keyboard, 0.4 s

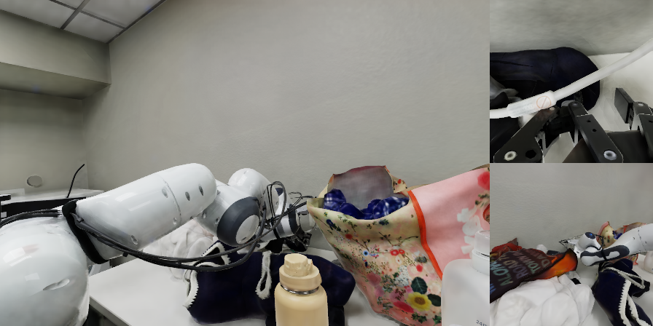R 231 404 1075, 37 78 50, 75 6 -65, 42. Camera 437, 0 2 100, 100 6 0

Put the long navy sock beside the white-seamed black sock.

> a1 s1 x42
